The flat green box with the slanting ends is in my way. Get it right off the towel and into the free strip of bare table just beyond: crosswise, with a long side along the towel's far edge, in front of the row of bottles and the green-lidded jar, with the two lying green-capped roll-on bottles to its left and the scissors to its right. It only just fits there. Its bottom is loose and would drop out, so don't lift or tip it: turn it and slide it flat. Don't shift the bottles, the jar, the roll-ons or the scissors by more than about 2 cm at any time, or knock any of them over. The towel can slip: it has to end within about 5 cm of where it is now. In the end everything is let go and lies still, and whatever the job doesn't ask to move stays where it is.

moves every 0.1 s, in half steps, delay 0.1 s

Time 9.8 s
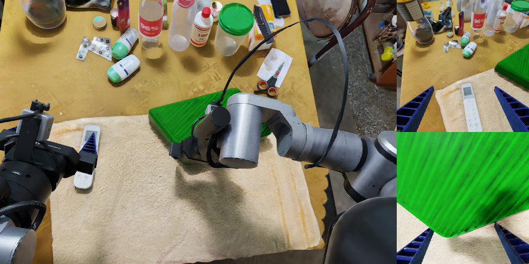C570 R529706297488599511599513489104e600630278 L458665303519556580597502475103e443640185

R543506496507466491500
R542506506507466491500
R541504512507466491500
R542502522507468493500
R542502528507468493500
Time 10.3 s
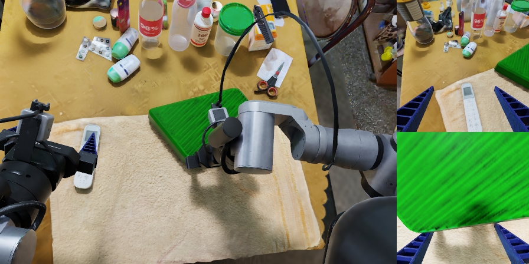C570 R540707298493599514598504522104e606627279 L458665303519556580597502475103e443640185

R525502532508482495500
R507500533508496499500
R491500537512506503500
R483500539516514503500e486516495
R482502527512512503500e485518493
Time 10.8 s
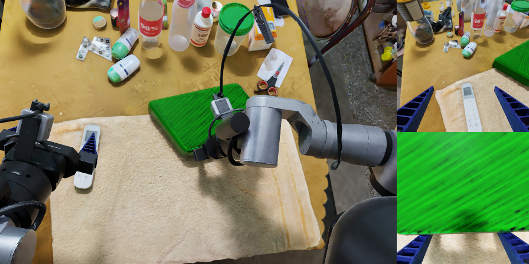C570 R543707308493597523596500529104e608625279 L458665303519556580597502475103e443640185

R486504517508510503500
R492502517508510503500
R493502515508508503500
R493502511506506501500
R495502508504504500500
